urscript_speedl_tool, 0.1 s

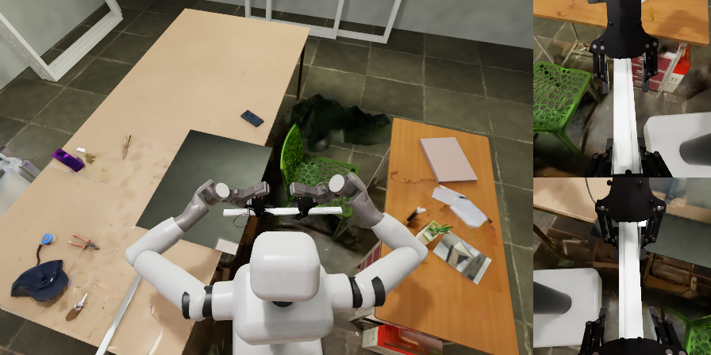R 104 1075 528, -64 77 -2, -2 0 100, 53. L 9 1076 529, 77 64 2, 2 0 -100, 30. Camera 1288, -1 84 54, 100 1 0

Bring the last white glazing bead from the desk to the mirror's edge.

speedl(in_tool([0.011, -0.014, -0.148, 0.08, 0.02, -0.01]), a=5) # right
rq_move(0) # right
speedl(in_tool([0.011, 0.011, 0.002, -0.03, 0.04, 0.00]), a=5) # left
rq_move(255) # left
